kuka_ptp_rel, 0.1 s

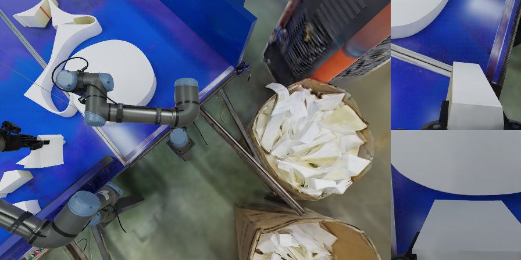R joints -39 -79 -77 -109 78 52, 400 -162 499, 21 -8 -97, -6 -100 7, 73. L joints -78 -81 -74 -125 65 82, 389 183 501, -8 -45 -89, -92 -31 24, 31. Camera -279 -241 1481, 18 -17 -97, -68 -73 0

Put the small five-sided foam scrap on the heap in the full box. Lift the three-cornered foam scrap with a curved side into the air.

R: PTP_REL {A1 -0.90, A2 0.27, A3 1.09, A4 -1.09, A5 -0.34, A6 1.51}
R: GRIP(33.3)
L: PTP_REL {A1 -1.55, A2 -0.37, A3 1.30, A4 -0.44, A5 -1.06, A6 2.80}
L: GRIP(0.0)
